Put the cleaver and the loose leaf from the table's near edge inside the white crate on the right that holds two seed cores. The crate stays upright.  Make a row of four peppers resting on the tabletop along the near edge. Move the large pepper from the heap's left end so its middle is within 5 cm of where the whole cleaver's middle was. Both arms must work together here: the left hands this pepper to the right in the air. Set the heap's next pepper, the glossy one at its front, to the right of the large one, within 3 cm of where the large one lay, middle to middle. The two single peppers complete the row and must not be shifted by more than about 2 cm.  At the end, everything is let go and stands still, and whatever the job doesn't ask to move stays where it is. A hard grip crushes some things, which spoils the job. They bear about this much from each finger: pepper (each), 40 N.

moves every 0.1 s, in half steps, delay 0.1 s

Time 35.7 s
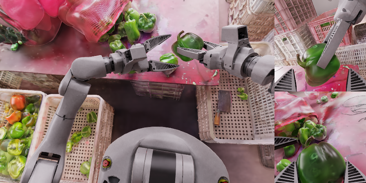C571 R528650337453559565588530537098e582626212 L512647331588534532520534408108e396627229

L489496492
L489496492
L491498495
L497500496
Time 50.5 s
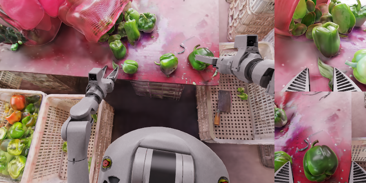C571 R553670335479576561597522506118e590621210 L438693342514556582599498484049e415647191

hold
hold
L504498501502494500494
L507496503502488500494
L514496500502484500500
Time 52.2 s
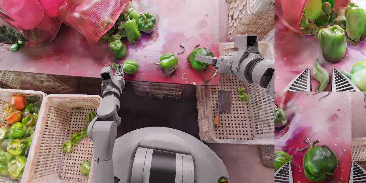C571 R553670335479576561597522506119e590621210 L441694344490554584599497514043e433649191

Le474500504
L500500500
L500500500
hold
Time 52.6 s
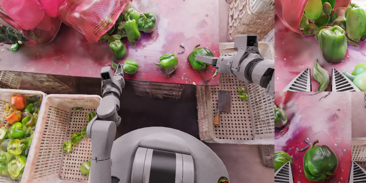C571 R553670335479576561597522506119e590621210 L441694345490554584599497514043e430649192

hold
hold
L502504500
hold
hold
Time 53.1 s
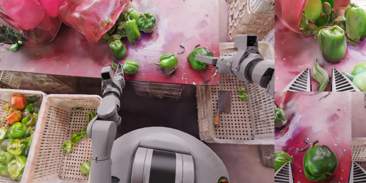C571 R553670335479576562597522506119e590621210 L441694345490554584599497514043e430649192

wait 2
L500502500500500498495
L500502500500500498495
L500502500500500500494
L502502500500500500494
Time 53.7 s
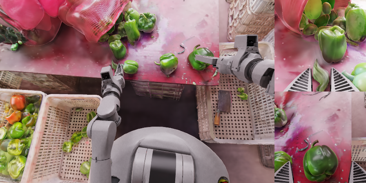C571 R553670335479576562597522506119e590621210 L441694345490554584599497514038e430649192

L502502498500500500494
L502502498500500500494
L502502498500500500494
L502502500500500500494
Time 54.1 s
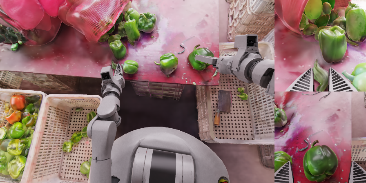C571 R553670335479576562597522506119e590621210 L441694345490553584599497514029e430649192

L502502500500500500494
L500502498500500500495
L500502498500500500495
L500502498500500500507
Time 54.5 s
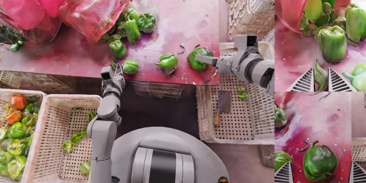C571 R553670335479576562597522506119e590621210 L441694345490553584599497514027e430649192

hold
hold
hold
R488488504501500506500 L500474500498502500509
R477474510504498510500 L500448500
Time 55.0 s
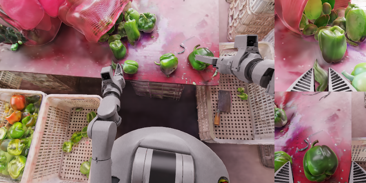C571 R553670336479576562597522506119e590621210 L441693344490554584599497514027e430649192

R462454516509496519500 L517414505506508499500
R453440520512496524500 L536398508514516496500
R450440518512496524500 L556402507517524493500
R448440518510496525500 L563414504519528493500
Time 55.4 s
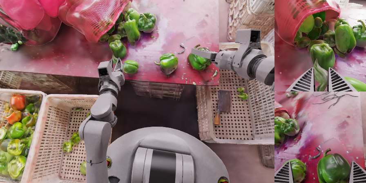C571 R545661339468569565594534510119e590621210 L447678345499550587600494505027e428649192

R446438519510494525500 L567420502521530493500e445494484
R448440518512494524500 L563418504523530492500e444492489
R451440520512496524500 L561418504525530492500
R453442520512496524500 L559416505525530492500
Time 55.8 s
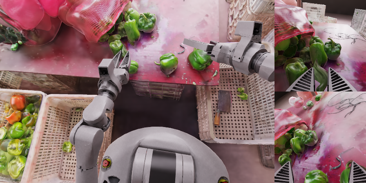C571 R535649342455557569586548517119e589622210 L462663345521537591598488482027e419648191

R453440520512496524500 L559416505523528492500
R454442519510496525500 L560418507523528492500
R453440520510496525500 L560416509523530490500
R453440522512496524500 L558414509523530490500
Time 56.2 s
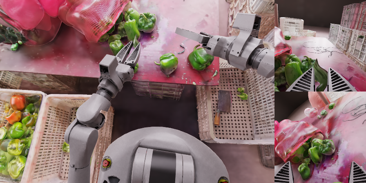C571 R525637346444543571576561524119e586624211 L477648345543521588590486459027e412647192

R453438522512496524500 L558412509525528492500
R455440521512496524500 L560410511525528492500
R455438521512496524500 L564410508525530490500
R455438521512496524500 L566408508525530490500
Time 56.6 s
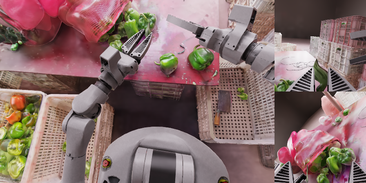C571 R515625350435526571563571532119e582626213 L490633346562505578578488439027e408644200

R453438520512494524500 L568408507525530490500
R451436520512494524500 L570404507525530490500
R468462513506498513500 L538434508515516496500
R487486506 L507466509508504499500
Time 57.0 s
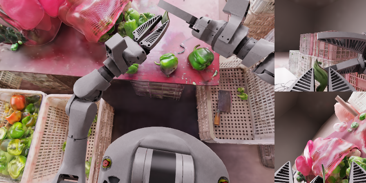C571 R507613353430510571550577539119e577628216 L504618346576490564564494423027e408642211

R496498503 L498486502
R496498501 L498490502
L498490500
L498490500
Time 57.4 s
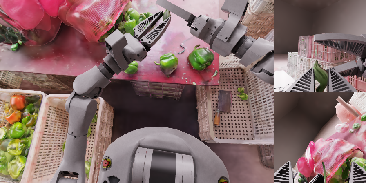C571 R506612354430509571550577539119e576628216 L504616346577489563563495422027e408641213

L498492500
L500492500
L500494500
hold
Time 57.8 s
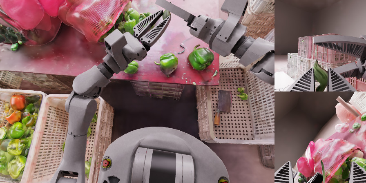C571 R506612354430509571550577539119e576628216 L504615346577489563563495422027e408641214

hold
hold
R500500500500500500460
R500500500500500500460
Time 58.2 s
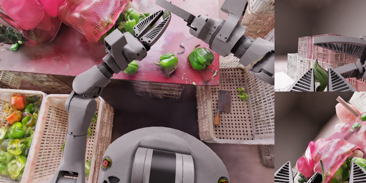C571 R506612354430509571550577539110e576628216 L504615346577489563563495422027e408641214

R500500500500500500460
R500500500500500500460
R500500500500500500460
R500500500500500500460
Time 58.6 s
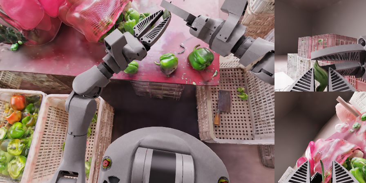C571 R506612354430509571550577539045e576628216 L504615346577488563563495422027e408641214

R500500500500500500472
R500500500500500500490
R497498496 L498504502
R497498496 L498504502
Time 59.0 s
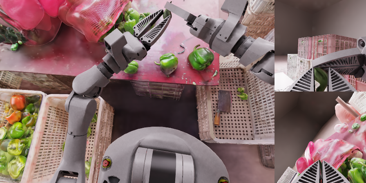C571 R506613354430509571550577539003e576628216 L504614346577488563563495422027e408641214

R497498496 L498504502
R497500496 L498506502
L498506502
R497500496 L498506500
R497500496 L498506500
R497500496 L498506502
R497500496 L498506502
R497500496 L498506500
R497500496 L498506500
R497500496 L498502502498500500540
R497500496 L500500502498500500540
L484490490498500500540
L470480478500500500540
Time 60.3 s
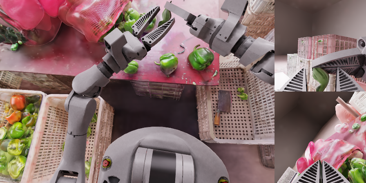C571 R506612354430509571550577539002e576628216 L504613346577488563563495422067e408641213

L456468463498500500538
L446458452498502500522
L468478467498502502508
L494504487
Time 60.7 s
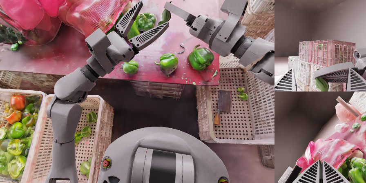C571 R506612354430509571550577539002e576628216 L495604340577487563562495422108e403641209

L501510496
L500508498
L500510500
L500510500
L500508500
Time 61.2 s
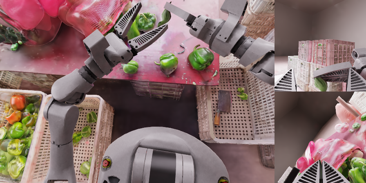C571 R506613354430509571550577539002e576628216 L494605339577488562562495422108e402640208

L500506500
hold
hold
hold
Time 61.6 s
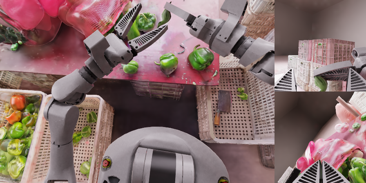C571 R506613354430509571550577539002e576628216 L494605339577488562562495422108e402640208

hold
R516522499499502494498e504500497
R562584494490506477498e514504484
R631662483481514454498e525510466
R701726462472522436498e532514448
R636652466479516459498e522510462
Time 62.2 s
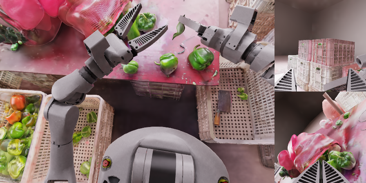C571 R524634351439530574568567529002e579629212 L494605339577488562562495422108e402640208

R665658443475518455498e524508458
R751690412466526437498e532506448
R683638428473518456498e522504462
R669610414473516460498e521502466
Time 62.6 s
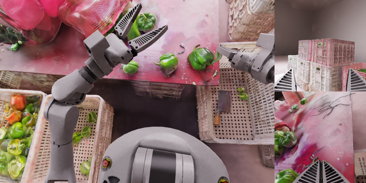C571 R563666339466561572591542507002e584630203 L494605339577488562562495422108e402640208

R701600403472522454498e523500464
R666578413476518463498e517498469
R568534459490506485498e508500489
R521508491
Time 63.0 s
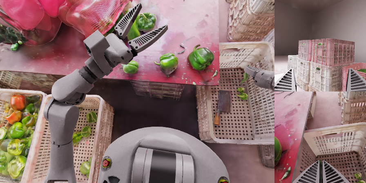C571 R593683324490577563598519492002e588630197 L494605339577488562562495422108e402640208

R506500501
R509496503
R509496503
R506496501
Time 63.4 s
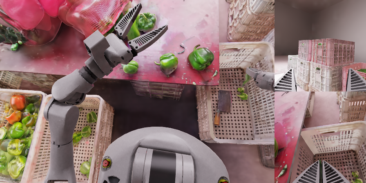C571 R594683323491577563598518492002e588631197 L494605339577488562562495422108e402640208

R504498501
hold
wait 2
R507506505500504500498e495502505
R524520512501512504498e489506508
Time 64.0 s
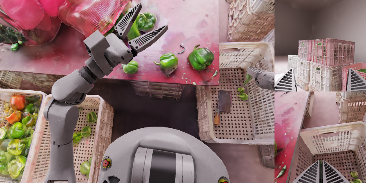C571 R595683323492577563598518491002e587631197 L494605339577488562562495422108e402640208

R548542523501522508498e480510513
R571570525502530510498e470514517
R576598520500536510498e461518520
R576628506496540511498e451520524
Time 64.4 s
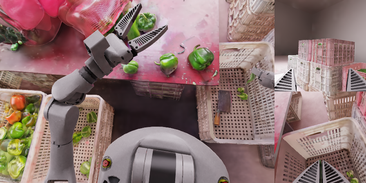C571 R606694326499577564595522476002e583633199 L494605339577488562562495422108e402640208

R570654485493542509498e446520527
R551674464489540510498e441518526
R523688440485536508498e439516526
R496688424483530505498e437514524
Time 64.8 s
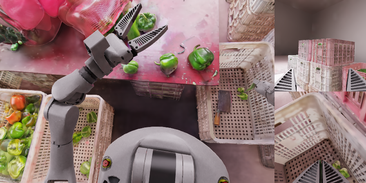C571 R621726321513581557583523449002e573637204 L494605339577488562562495422108e402640208

R468680412482522503498e439512522
R447662409482516501498e442508519
R434638413484510501498e448504518
R433610426486504500498e456502517
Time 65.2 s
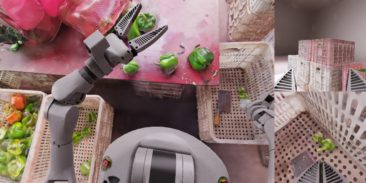C571 R616760303520588544574515435002e562638208 L494605339577488562562495422108e402640208

R437580445490502504498e470500513
R458544468494500501498e481500507
R482516491e490500504
R494504499
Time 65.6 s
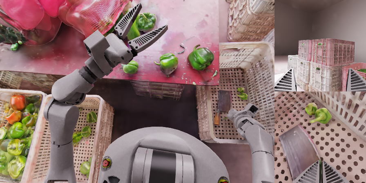C571 R607774293520591537574511433002e556639210 L494605339577488562562495422108e402640208

hold
hold
hold
hold
hold
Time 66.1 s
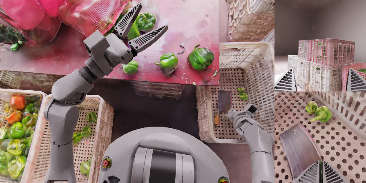C571 R606775293520591537574511433002e556639210 L494605339577488562562495422108e402640208

R500500500500500500540
R502500498500500500540
R502500498500500500536
R499502496500500500514
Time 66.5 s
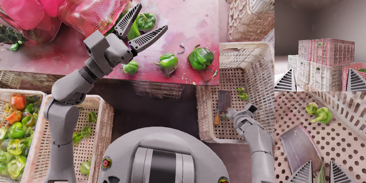C571 R607774293520590538574512433039e556639209 L494605339577488562562495422108e402640208

R498478498500500500507
R498454498
R497426492
R496408488500498500500
